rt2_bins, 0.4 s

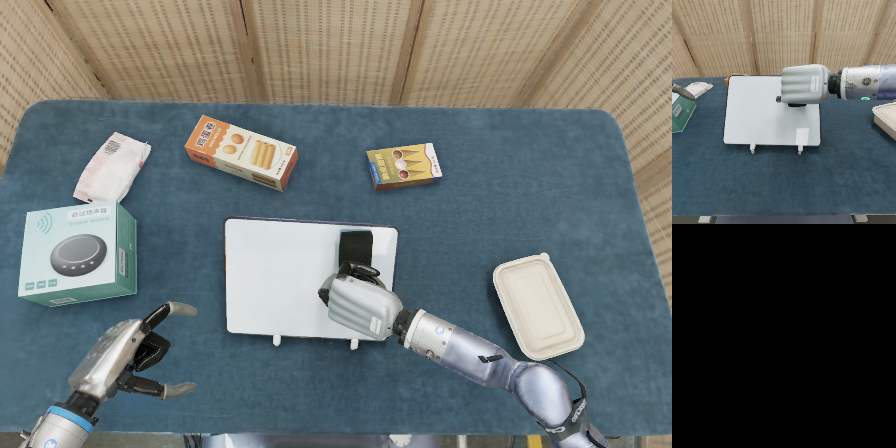R 417 -42 136, 45 2 -89, -1 100 2, 54, tips -27 90 123, -42 135 140, -45 75 99, -54 73 77, -71 74 70. L 284 199 193, 11 -89 -44, 99 15 -5, 93, tips 0 76 136, 9 157 148, 23 79 88, 35 78 70, 53 83 64. Camera 235 -2 847, 37 0 -93, 5 -100 2

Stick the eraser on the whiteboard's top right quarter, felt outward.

0 131 128 124 128 128 128 143 128 128 128 128 128 128 128 128 128 128 128 128 128 128 128 128 128 128 128 128 128 0 128 128 128 128 128 128 128 128 128 128 128 128 128 128 128
